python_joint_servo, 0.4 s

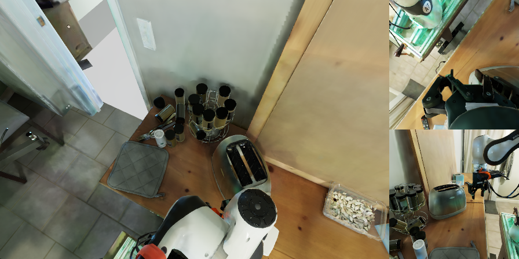R joints -9 -39 -2 -166 -4 123 41, 291 -63 121, -2 -2 -100, 74 67 -3, 67. Camera 197 7 853, 41 25 -88, 51 -86 0
arm.servo_j([-0.155, -0.684, -0.043, -2.894, -0.076, 2.150, 0.711])
arm.gripper.move(0.067)

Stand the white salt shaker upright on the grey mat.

arm.servo_j([-0.009, -0.705, 0.093, -2.923, 0.058, 2.166, 0.879])
arm.gripper.move(0.068)
